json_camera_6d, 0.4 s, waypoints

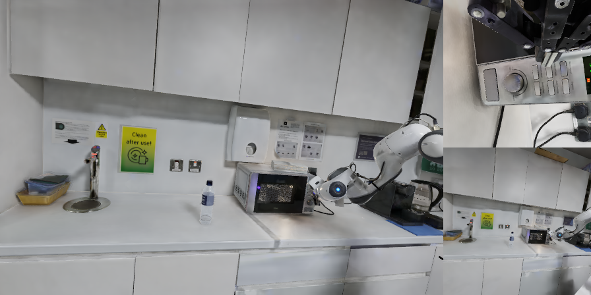R 534 279 1251, 10 29 95, 14 -95 27, 0. Camera 509, 11 -99 -11
{"arm": {"position": [0.534, 0.279, 1.251], "rotation": [-0.985, -0.107, 0.132, 0.140, -0.952, 0.273], "gripper": 0.000}}

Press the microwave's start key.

{"arm": {"position": [0.526, 0.284, 1.251], "rotation": [-0.985, -0.119, 0.121, 0.149, -0.948, 0.280], "gripper": 0.000}}
